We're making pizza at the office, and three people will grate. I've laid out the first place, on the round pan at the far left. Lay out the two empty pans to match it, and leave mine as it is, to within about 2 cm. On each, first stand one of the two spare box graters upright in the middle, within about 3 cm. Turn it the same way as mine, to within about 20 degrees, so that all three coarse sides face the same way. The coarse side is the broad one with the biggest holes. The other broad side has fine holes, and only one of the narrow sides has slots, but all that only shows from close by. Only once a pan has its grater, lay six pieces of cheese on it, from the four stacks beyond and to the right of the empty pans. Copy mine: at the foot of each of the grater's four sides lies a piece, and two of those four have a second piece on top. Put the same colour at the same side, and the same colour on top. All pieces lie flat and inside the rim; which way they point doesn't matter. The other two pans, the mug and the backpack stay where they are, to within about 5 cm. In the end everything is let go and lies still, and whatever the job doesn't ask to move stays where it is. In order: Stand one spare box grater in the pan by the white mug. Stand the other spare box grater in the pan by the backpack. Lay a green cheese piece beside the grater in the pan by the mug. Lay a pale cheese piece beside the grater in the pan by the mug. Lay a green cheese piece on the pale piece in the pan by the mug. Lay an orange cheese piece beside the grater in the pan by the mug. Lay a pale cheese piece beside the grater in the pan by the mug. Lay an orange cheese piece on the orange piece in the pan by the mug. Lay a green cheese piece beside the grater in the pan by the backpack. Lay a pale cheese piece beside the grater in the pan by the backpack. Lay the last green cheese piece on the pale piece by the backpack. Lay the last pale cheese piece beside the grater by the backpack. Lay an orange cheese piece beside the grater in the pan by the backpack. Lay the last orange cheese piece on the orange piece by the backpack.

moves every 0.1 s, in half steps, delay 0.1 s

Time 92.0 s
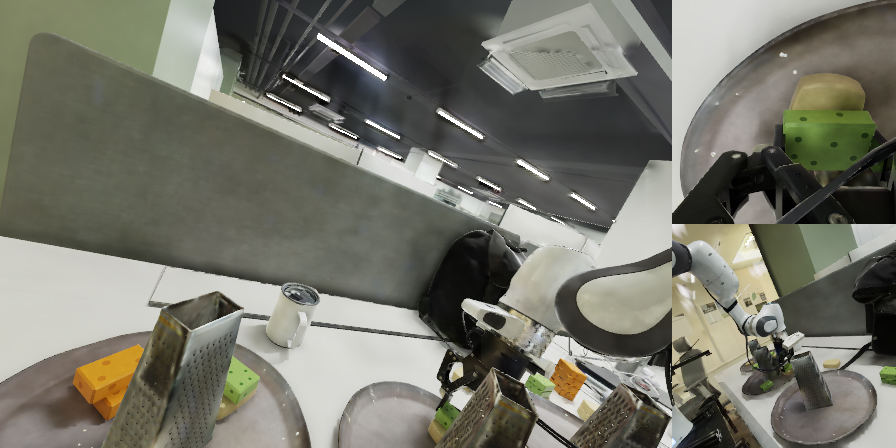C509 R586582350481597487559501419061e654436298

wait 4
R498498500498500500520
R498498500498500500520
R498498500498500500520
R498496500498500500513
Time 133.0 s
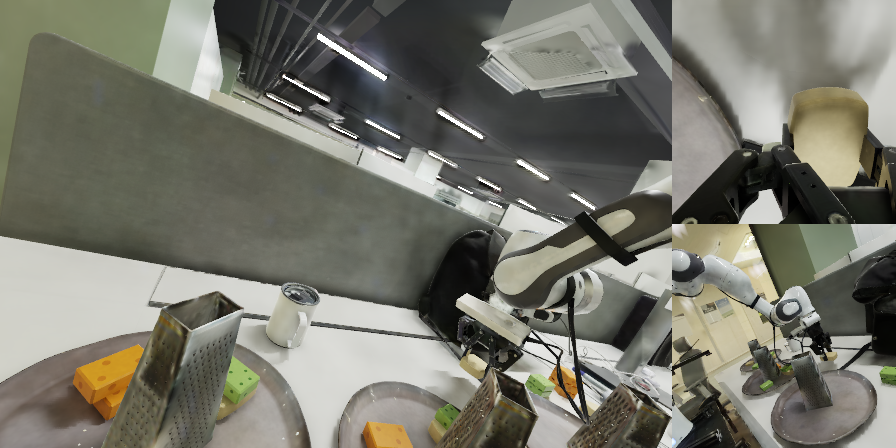C509 R620577398513599509439501579050e624444298

R499498504
R499498504
R499498504
hold
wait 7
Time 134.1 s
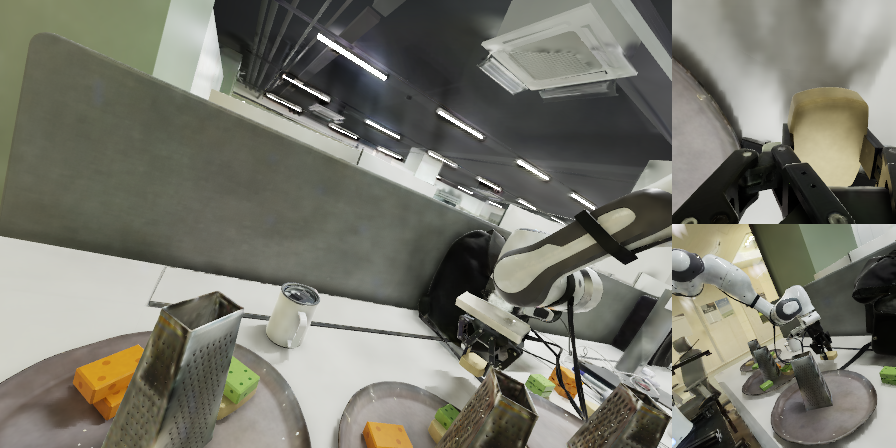C509 R620577399513599509439500579050e624443297

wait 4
R497492484
R494478469498500502490
R488456437
R481432408497500505490
R475410377497498505490
R473396355497498505490
R483418379
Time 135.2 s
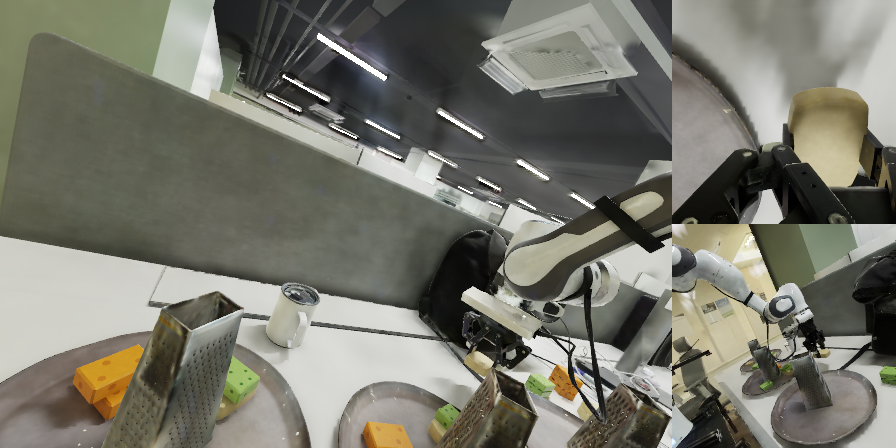C509 R617570390512599508439501579050e624436292

R483420369
R486422362499498504490
R486428362
R483432367501496504490
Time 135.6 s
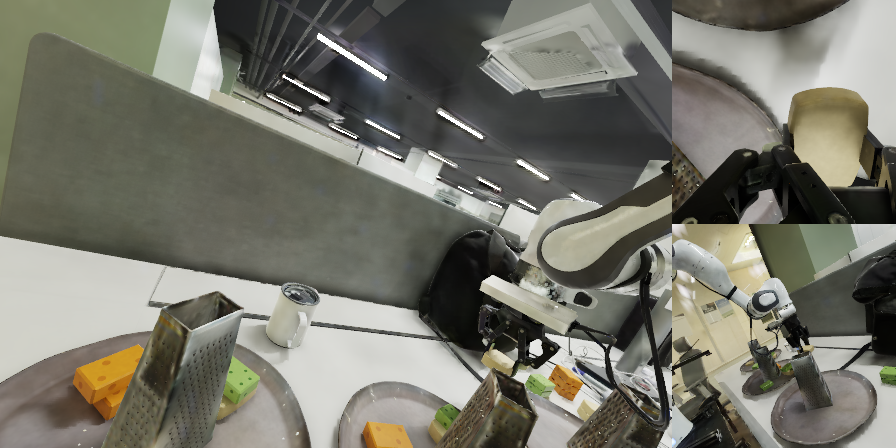C509 R614560375511599507438502579050e626423280

R483436375
R488452403
R486458405
R486460403502498502490
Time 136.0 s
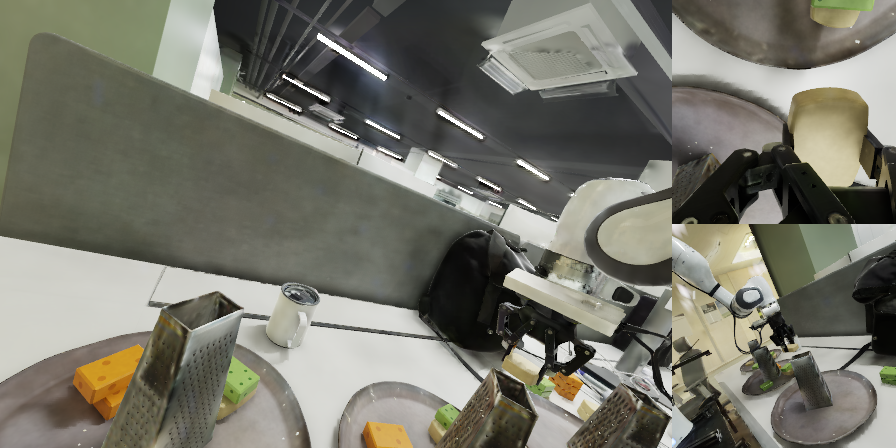C509 R611552361511599506437502578050e630414268

R483460397
R483464412
R481464408503498504490
R482466404
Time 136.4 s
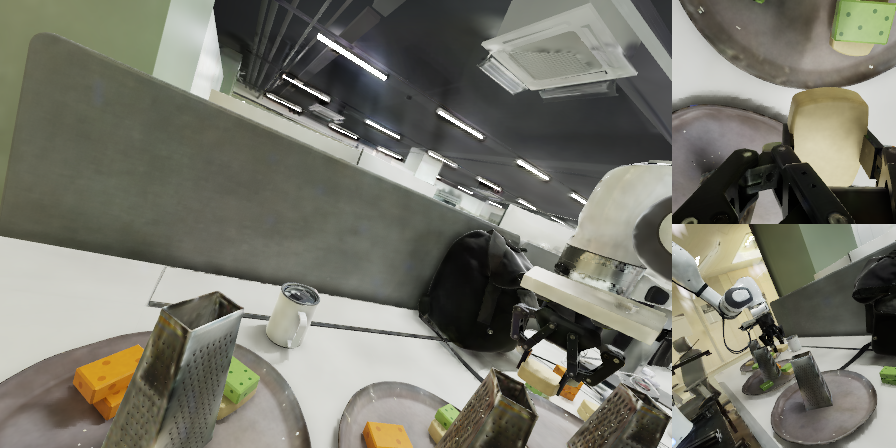C509 R608548350512599507437502577050e634409259

R478466394503496504490
R481472408
R476474405
R473476401
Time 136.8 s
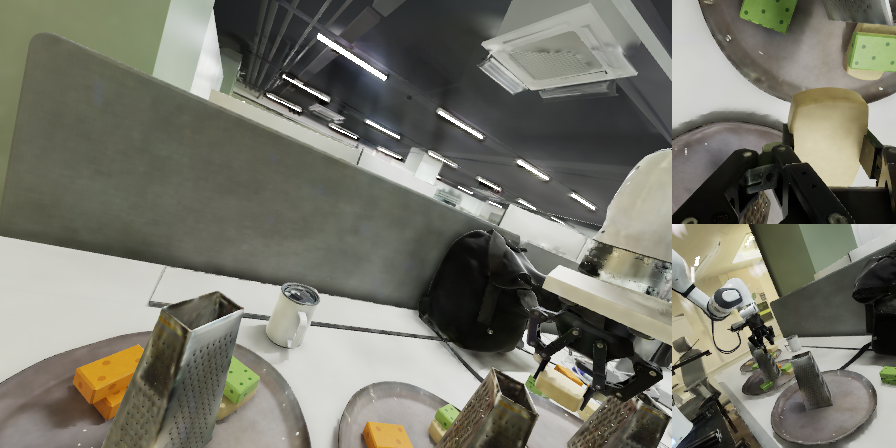C509 R606544339512599508436501577050e639406251

R468478394500498502490
R473480411
R471486410502496502490
R468490408
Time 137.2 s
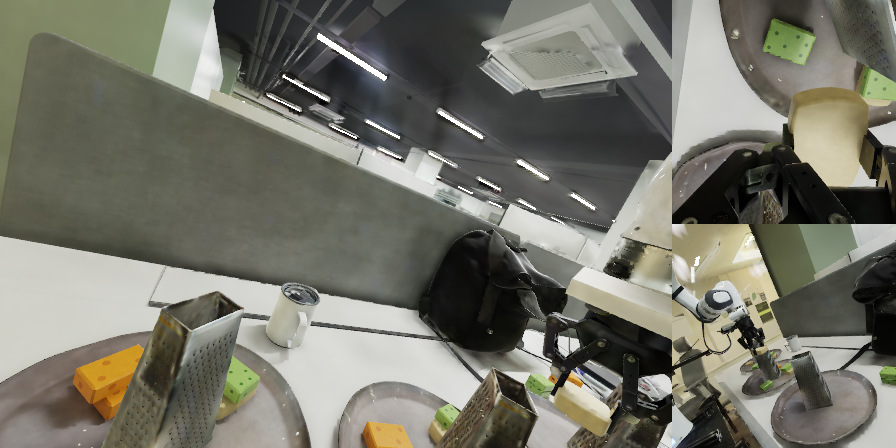C509 R601542327512599508435502576050e644404244

R465494399
R470496414
R466502415501496504490
R462510418
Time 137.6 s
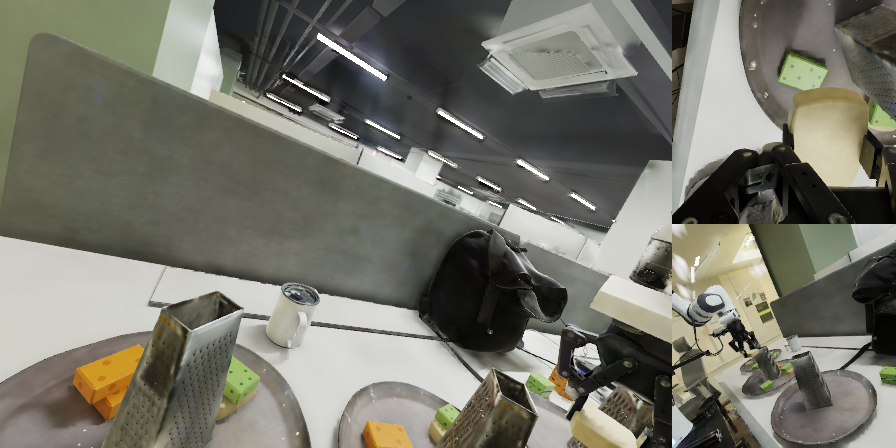C509 R596542316513599509435501576050e646404239

R453518411500496502490
R460516426
R451528436
R445538445503498506490
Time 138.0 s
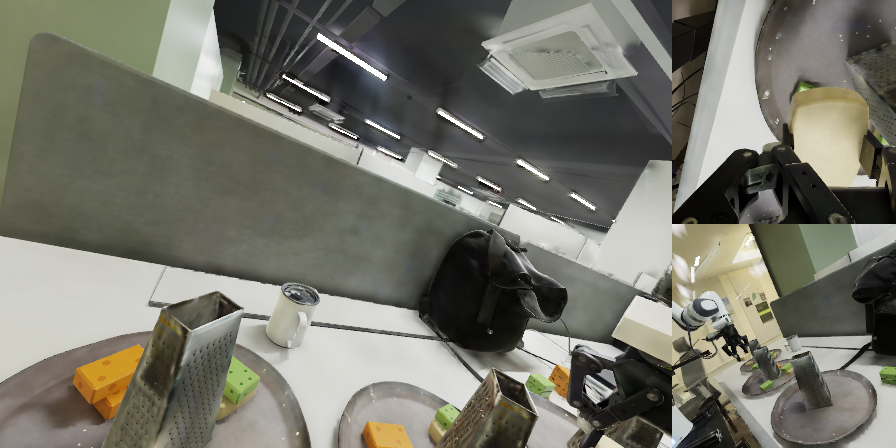C509 R591545306514599509433503575050e646403237

R435552447501498506490
R443550458501498506490
R442564474
R439574491501496504490
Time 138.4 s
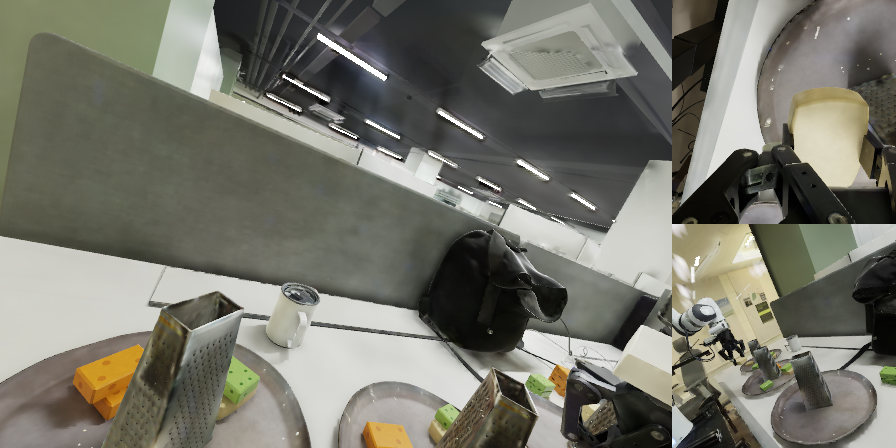C509 R584549299514599510433502574050e641404239

R429584501501496504490
R437572502
R437580510
R439584520
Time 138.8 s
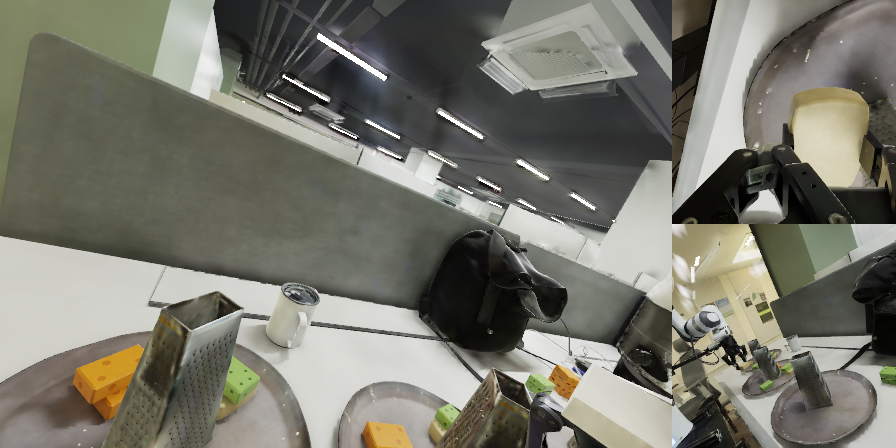C509 R578558299514598511432502573050e632406246

R438592526499496506490
R447580522499496506490
R455584523
R463580521
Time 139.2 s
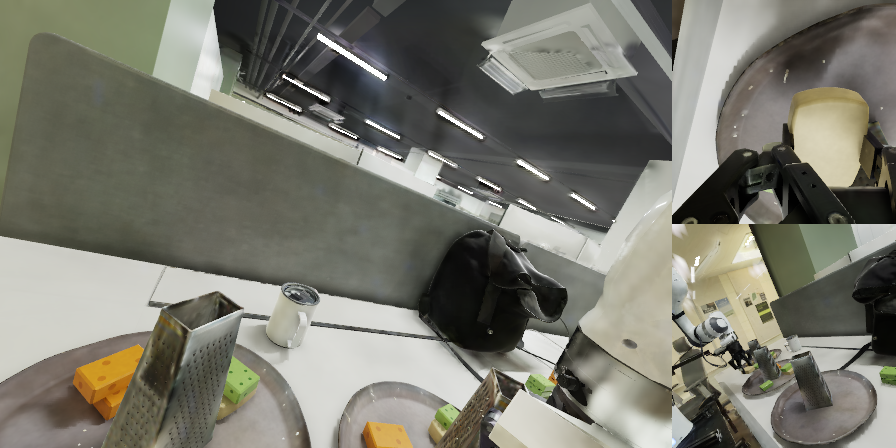C509 R572568302514598511431502573050e622412255

R467576520
R468568516
R472556511
R475548507
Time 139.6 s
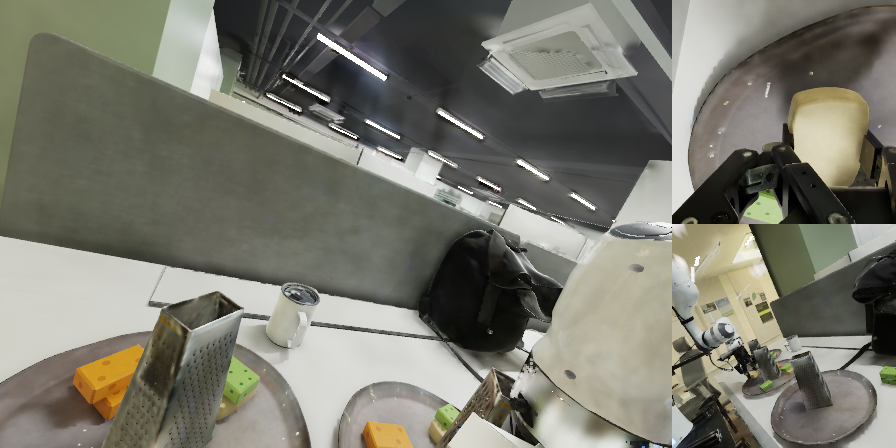C509 R570577305514599510431502573050e614417261

R478540504
R482534501
R484530499
R486530499
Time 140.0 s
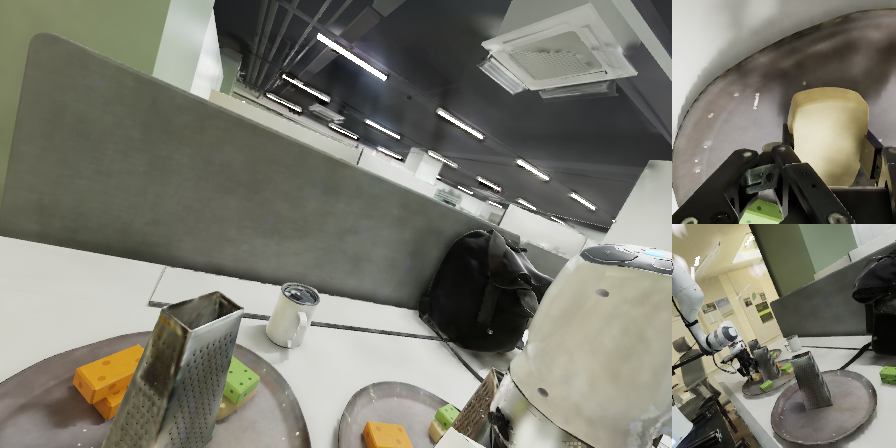C509 R569582306514598510431502573050e610421264

R485528497
R485528497
R487522496
R487516496
